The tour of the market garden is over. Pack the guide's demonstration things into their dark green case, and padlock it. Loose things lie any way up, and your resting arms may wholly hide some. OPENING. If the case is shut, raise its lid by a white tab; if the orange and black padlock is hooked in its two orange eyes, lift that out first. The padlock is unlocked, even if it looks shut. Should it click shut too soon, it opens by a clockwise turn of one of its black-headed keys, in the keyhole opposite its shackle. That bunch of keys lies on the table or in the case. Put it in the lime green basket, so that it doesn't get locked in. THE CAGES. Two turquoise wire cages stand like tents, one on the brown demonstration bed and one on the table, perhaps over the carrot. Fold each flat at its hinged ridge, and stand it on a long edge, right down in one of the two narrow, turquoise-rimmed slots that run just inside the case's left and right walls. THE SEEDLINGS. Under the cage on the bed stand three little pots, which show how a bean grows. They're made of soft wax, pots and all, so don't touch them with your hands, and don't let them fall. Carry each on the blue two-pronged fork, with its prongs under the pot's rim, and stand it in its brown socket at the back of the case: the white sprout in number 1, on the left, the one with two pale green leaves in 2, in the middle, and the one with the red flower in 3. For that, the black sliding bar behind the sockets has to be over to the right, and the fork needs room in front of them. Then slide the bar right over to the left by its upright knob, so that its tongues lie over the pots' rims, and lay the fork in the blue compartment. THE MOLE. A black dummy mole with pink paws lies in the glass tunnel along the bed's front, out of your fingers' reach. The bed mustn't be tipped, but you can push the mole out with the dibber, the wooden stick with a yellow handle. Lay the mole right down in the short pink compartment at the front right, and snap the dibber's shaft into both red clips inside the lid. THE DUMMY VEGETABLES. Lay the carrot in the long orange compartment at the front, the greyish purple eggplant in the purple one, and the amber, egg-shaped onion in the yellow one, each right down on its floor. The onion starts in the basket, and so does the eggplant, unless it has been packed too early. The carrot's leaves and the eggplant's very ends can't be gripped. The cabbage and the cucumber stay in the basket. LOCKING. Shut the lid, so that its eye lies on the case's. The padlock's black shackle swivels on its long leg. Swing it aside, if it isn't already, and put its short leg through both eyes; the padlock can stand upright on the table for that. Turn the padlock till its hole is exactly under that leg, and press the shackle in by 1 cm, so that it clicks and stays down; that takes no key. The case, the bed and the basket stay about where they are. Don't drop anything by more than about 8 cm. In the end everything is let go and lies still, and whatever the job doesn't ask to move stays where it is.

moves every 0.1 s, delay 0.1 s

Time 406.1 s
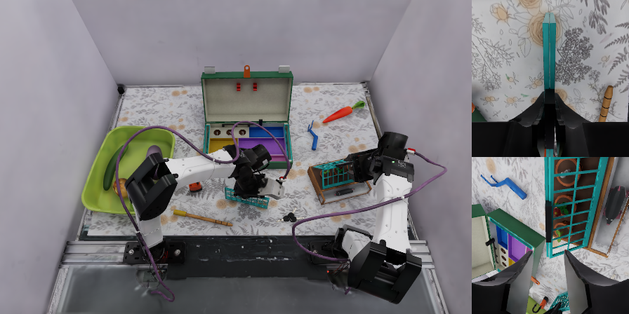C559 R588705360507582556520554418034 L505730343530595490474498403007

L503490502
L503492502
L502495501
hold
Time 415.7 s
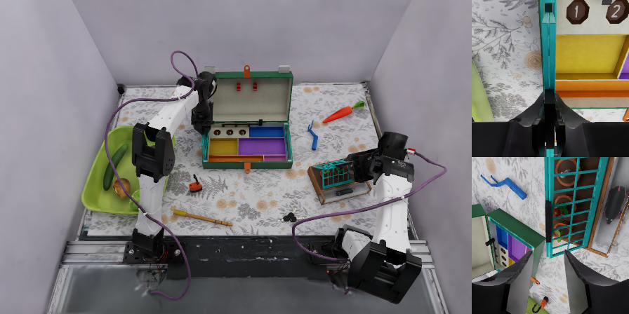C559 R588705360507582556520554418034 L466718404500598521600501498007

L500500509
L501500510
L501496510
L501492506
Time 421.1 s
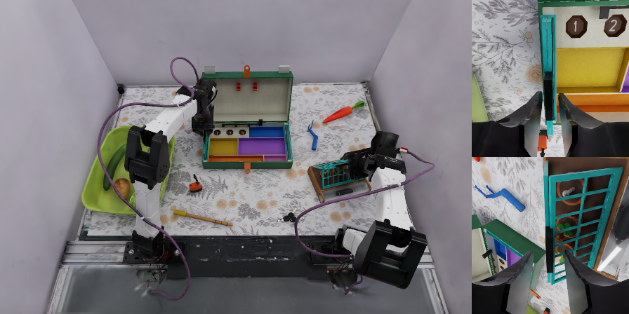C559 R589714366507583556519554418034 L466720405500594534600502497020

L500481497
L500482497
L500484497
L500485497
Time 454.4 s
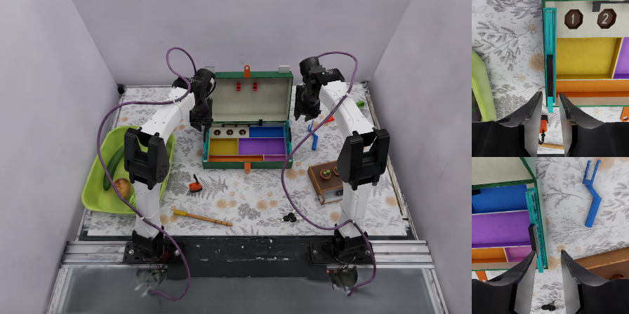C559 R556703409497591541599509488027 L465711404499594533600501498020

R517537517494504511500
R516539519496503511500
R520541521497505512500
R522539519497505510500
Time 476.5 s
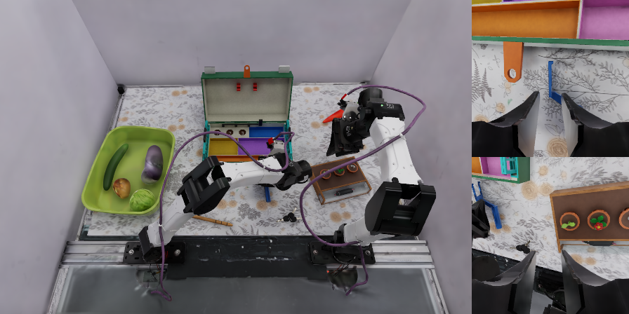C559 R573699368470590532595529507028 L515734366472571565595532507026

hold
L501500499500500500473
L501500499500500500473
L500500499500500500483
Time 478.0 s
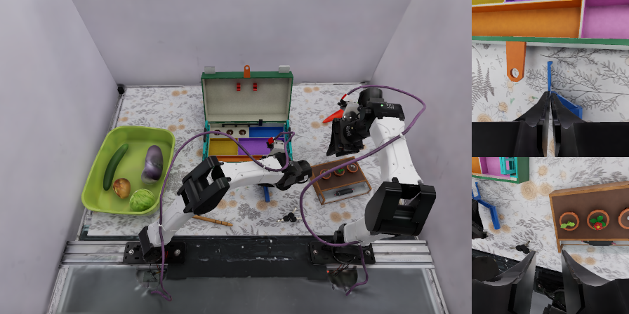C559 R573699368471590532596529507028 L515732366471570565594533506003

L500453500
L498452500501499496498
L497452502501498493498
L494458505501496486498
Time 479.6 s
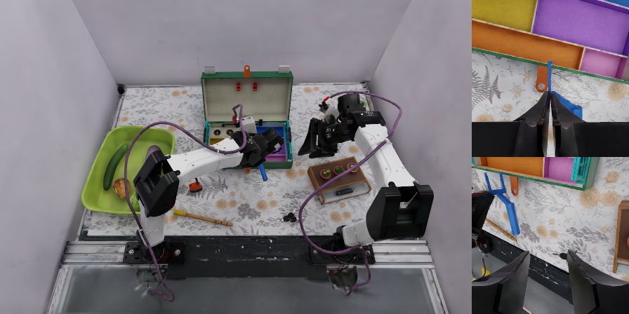C559 R549698368445578531583556508042 L506712374494576565597489522003

R449489498503498523500 L511473511502496471498
R462488498503498518500 L514474509502498475498
R467487499503499516500 L514474508503498476498
R471487499504499515500 L513475507503499477498
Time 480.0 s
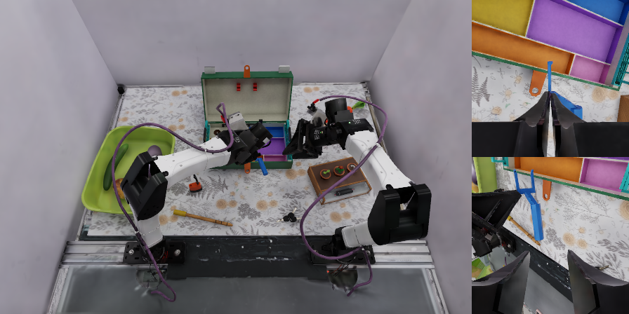C559 R537697368433568531573568508042 L505711377502576565593474527003

R471490496503498514500 L511474507503498477498
R473491494503497513500 L511472508503498478498
R477490495503498511500 L512472508504499479498
R480490495503498510500 L513473506503500480498
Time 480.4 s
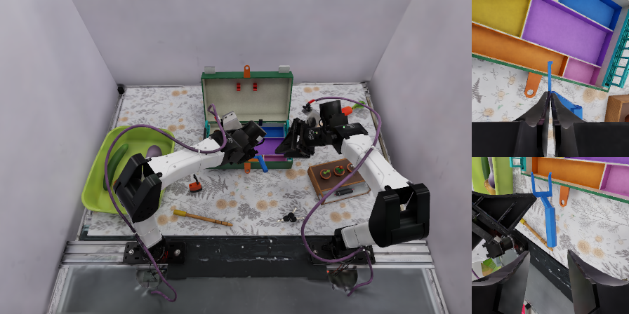C559 R531697369428561532566574508042 L504710378508575566589465530003

R484491495503498508500 L512475505503500483498
R489492494503497507500 L511474506503500481498
R492494493503497506500 L510472507504499479498
R493495492502497505500 L508471508504498477498
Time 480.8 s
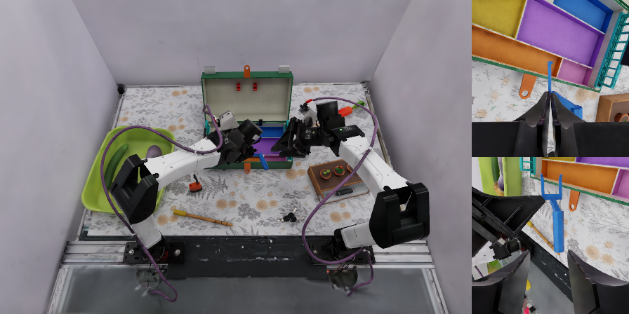C559 R528696370425558533563577508042 L504709379511574566586460531003

R494496492502497504500 L510469509504499478498
R495495492502497504500 L513470508504500481498
R495495493502497503500 L514472505504501484498
R496497495501498502500 L514475503503502486498
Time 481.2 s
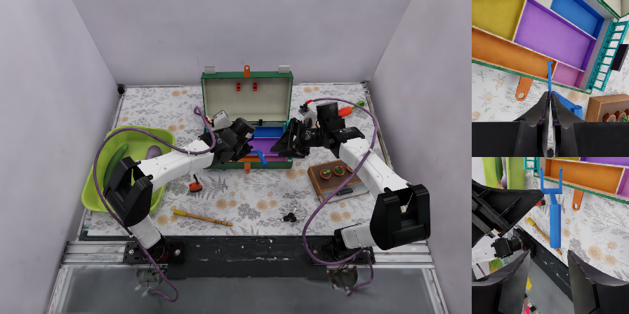C559 R527695369424555533561579510042 L503708380516573567581452533003

R497499498 L512477502503502488498
L512476502503502488498
L510478502503501490498
L507484502502501493498
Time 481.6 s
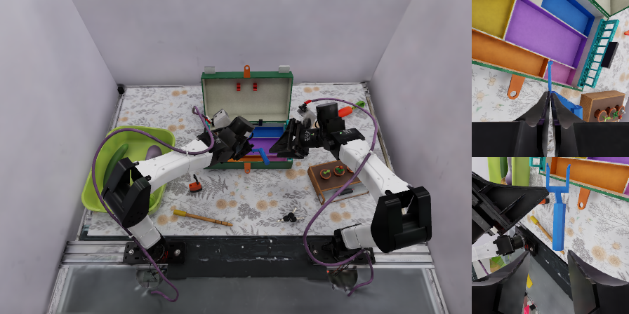C559 R526694368422554532559580512042 L505705380521571568578446532003

L504493502501501496498
L502499501
hold
hold
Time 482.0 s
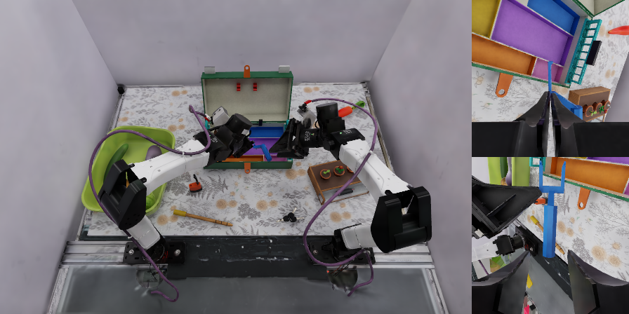C559 R526694368422554532559580512042 L506702381526568568575441531003

L500502500
L500502500
L500502500
L500502500
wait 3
R494506503
R489509505499501499500
R485512507
R488510509499503499500
R491508510500504499500
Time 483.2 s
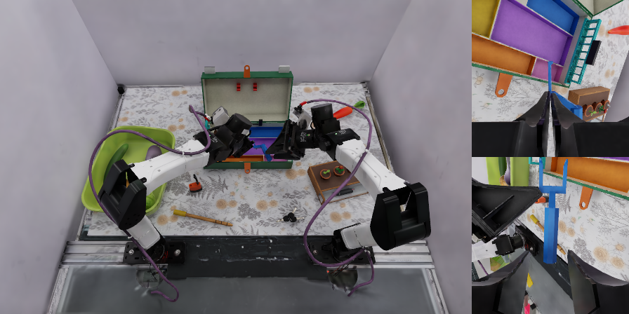C559 R523696368422555530560579511042 L506702381526568568575441531003

R493505511501504499500
R492506510501503499500
R492507509
R492507509
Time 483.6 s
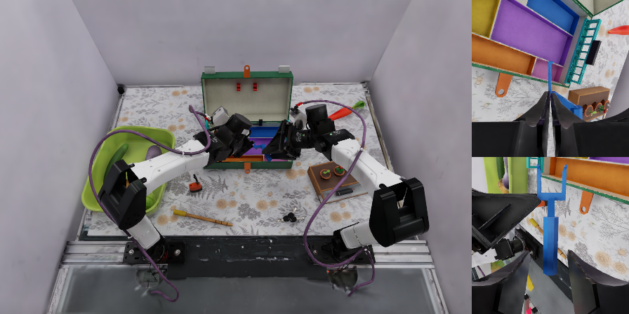C559 R520698369423556531561579509042 L506702381526568568575441531003

R494504508501503500500
R496503508
R498502507
R498502506
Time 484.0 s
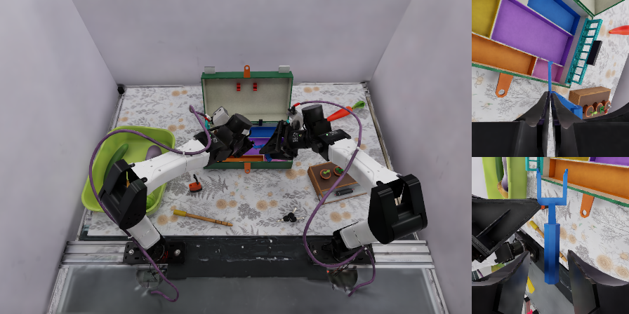C559 R518699370423556532561579508042 L506702381526568568575441531003

R498503505
R498503505
R498504505
R498503505500501499460
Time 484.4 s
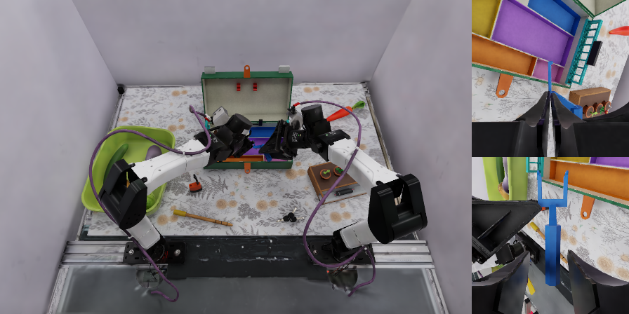C559 R518699370423555532561579508042 L506702381525568568575441531002

R499503505500501499460
R499502505501501499471
R499499504502501500486
R499499504502501500486
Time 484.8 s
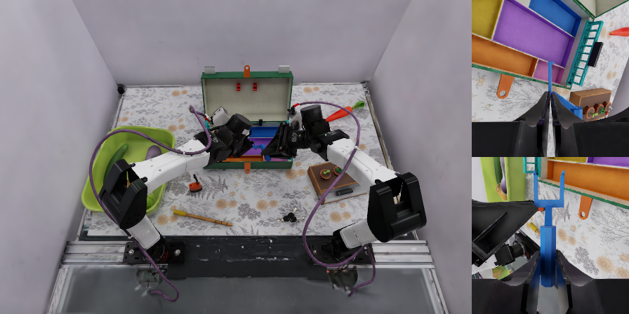C559 R518700370424556532561579506016 L506702381525568569575442531003

R499499504502500500486
R499499504
R499499504
R499499503
R499498503 L501499499
R500498503 L502499499
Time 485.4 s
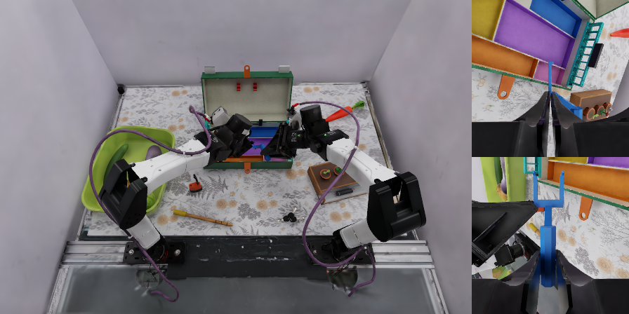C559 R518700371424556532561579507016 L505702381524568569575442531003

R500498503 L502499498
R500498502 L502499498
R500498502 L502499499
R500498502
R500498502
R500498502
R500498502
R500498501
R500498501
R500498501
R500498501 L501499499500500500525
R500498501 L501499499500500500525
L500499500500500500522
R500499497 L498499502
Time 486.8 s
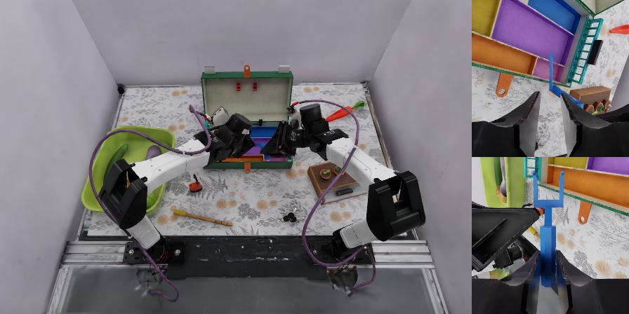C559 R518700372424556534562578509016 L506702381526569568575441531026

R500501496 L497499502
R500501496 L497500502
R500501496 L496500502
R500501496 L496501502
R500501496 L496501502
R500501496 L497501501
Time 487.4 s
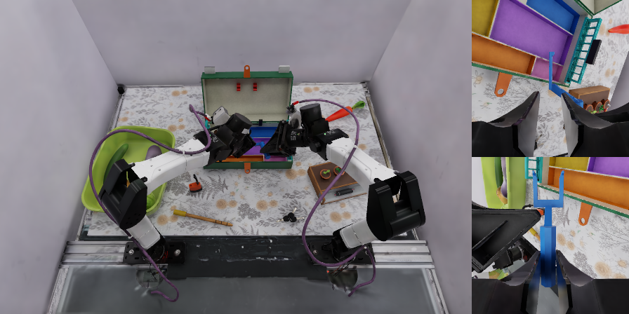C559 R518700372424556534562578509016 L506702381526569568575441531026

R500501496 L498501501
R500501497
R500500497
R500500498
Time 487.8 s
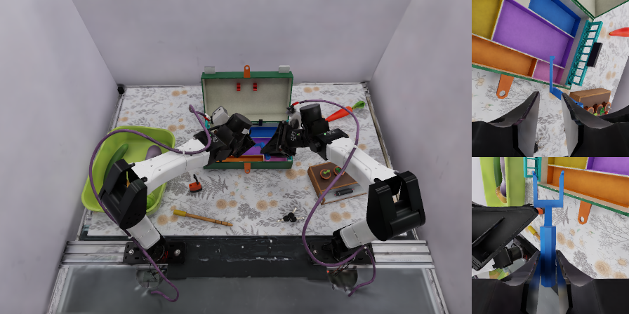C559 R518700372424556534562578508016 L506702381525568569575442531026

hold
hold
hold
hold
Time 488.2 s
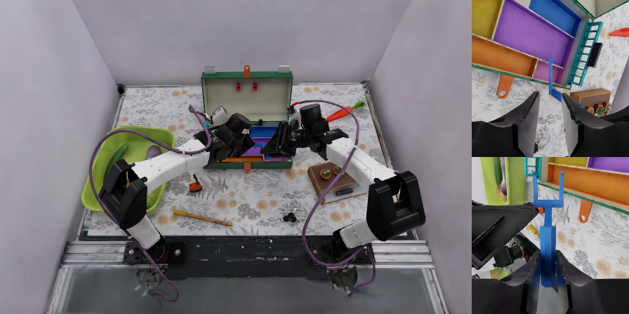C559 R518700372424556533561579508016 L506702381524568569575442531026

R513501492501502496490 L497491489
R527502485502504492490 L493481479
R530503483503505491490 L492478476
R538505480505506487490 L493476481
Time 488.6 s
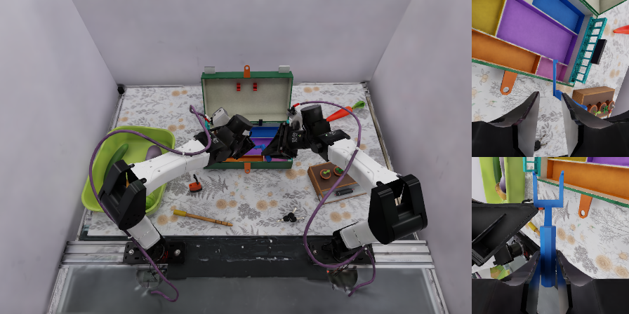C559 R518700370424557532562578507016 L505702380524570568576443532026

R544511481505507485490 L493481490501498498500
R549516478504508482490 L494490495
R539517484502506485490 L496495496
R539516483502506484490 L488493494
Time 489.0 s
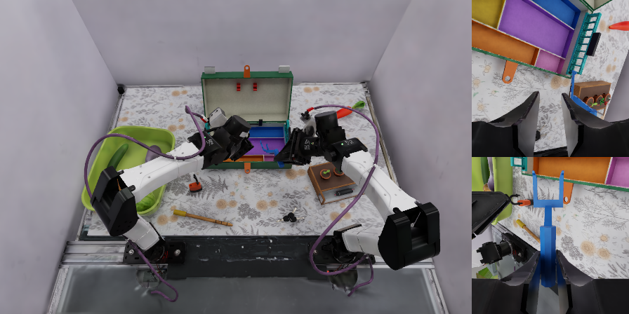C559 R528697363431561540568572509016 L504697375524569568576443531026

R541517482502506484490 L479489492
R549519478502507482490 L471488490
R539516483501506485490 L475493491
R539515482501505484490 L467502494
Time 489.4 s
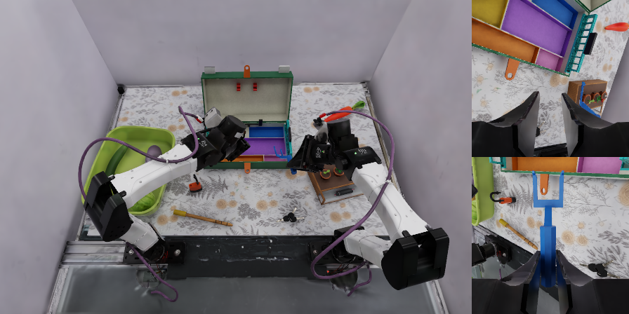C559 R539698357441566546577563507016 L500693373525567570574440531026

R541518481500505483490 L462511496498501502500
R549519477501507481490 L453515495497502502500
R539516481501505485490 L465509495498503501500
R538516479501504484490 L468504495500505500500
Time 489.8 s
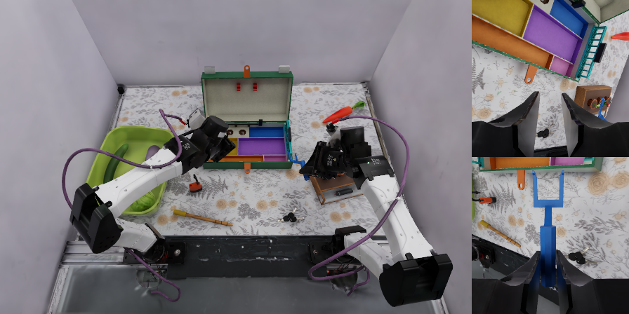C559 R549698352451570552584554505016 L488693373522568570574441534026

R540517479499504484490 L469507494499506500500
R548519476499506482490 L460513494498505501500
R538516480499505485490 L470509496499504500500
R537517478499503484490 L472506494499505500500
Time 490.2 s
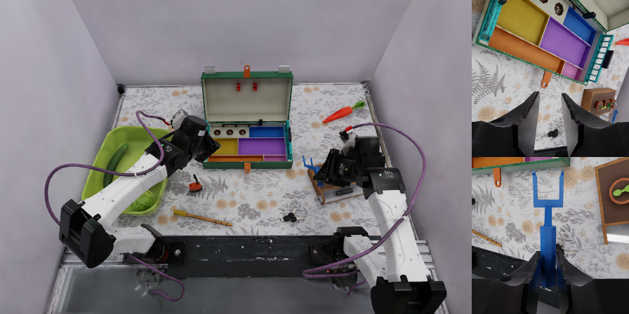C559 R560699347463573557589545501016 L476694373521568570573441534026

R538519477498503483490 L470508493499506500500
R545519475498504481490 L461512494498506501500
R544524479497505480490 L455512494498505501500
R538529483496503479490 L459511492498507501500
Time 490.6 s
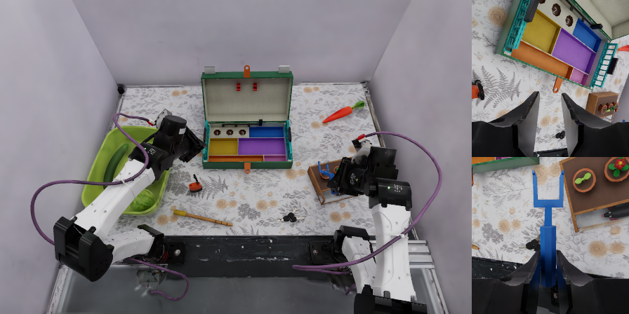C559 R570700341476575562594533497016 L464693374520567571573441535026

R533532486495502479490 L461512491498508500500
R528533493494503480490 L462513489498509500500
R526531498494504481490 L463513489498509500500
R523529503496505482490 L465512489498510500500
